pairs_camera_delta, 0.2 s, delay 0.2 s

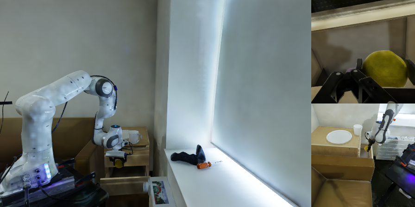R -294 493 1234, 0 95 31, -100 -2 7, 64. Camera 852, 0 -99 -12

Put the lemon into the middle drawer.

position x=+5 y=+67 z=+13 rotation rx=+0.1 ry=-1.9 rz=-1.0 grip=-40
